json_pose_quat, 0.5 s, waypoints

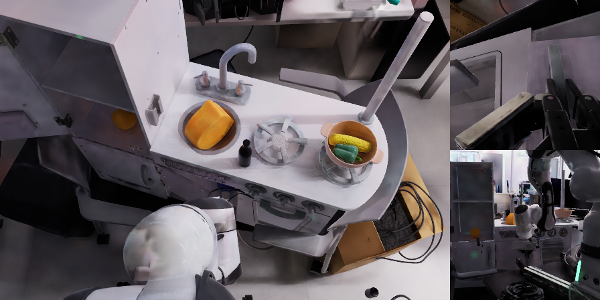R 600 -29 -173, 38 -29 -88, 61 79 0, 14. Camera 267 -62 904, 45 1 -89, 1 -100 0
{"arm": {"position": [0.600, -0.029, -0.173], "rotation": [0.233, 0.312, 0.918, -0.080], "gripper": 0.014}}

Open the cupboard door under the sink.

{"arm": {"position": [0.531, 0.058, -0.172], "rotation": [0.186, 0.486, 0.847, -0.109], "gripper": 0.000}}
